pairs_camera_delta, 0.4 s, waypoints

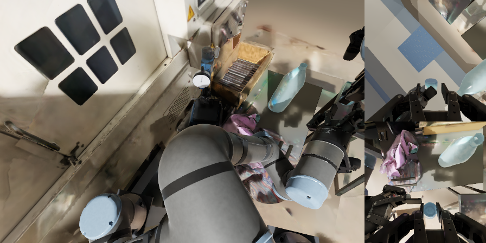R 495 -74 490, 11 49 87, 64 -70 31, 29. L 487 -43 485, 64 -70 31, -42 2 91, 48. Camera 748, -11 -49 -86

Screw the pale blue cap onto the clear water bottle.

R: position x=+0 y=+0 z=+0 rotation rx=+0.1 ry=+0.0 rz=+0.0 grip=-26 | L: position x=+15 y=-14 z=+9 rotation rx=-0.1 ry=-0.1 rz=+0.1 grip=+1
